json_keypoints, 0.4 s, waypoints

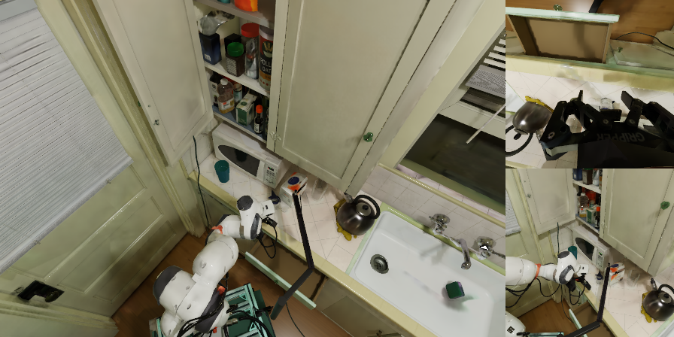R 302 -408 110, 8 -34 -94, 80 59 -14, 89. Camera -208 -160 1372, 55 -19 -81, -33 -95 0
{"arm": {"points": [291.9, -367.3, 222.9, 258.6, -439.8, 118.1, 345.1, -375.9, 102.7]}}

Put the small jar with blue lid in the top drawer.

{"arm": {"points": [395.1, -465.1, 220.5, 378.0, -528.5, 106.4, 461.0, -459.1, 106.8]}}
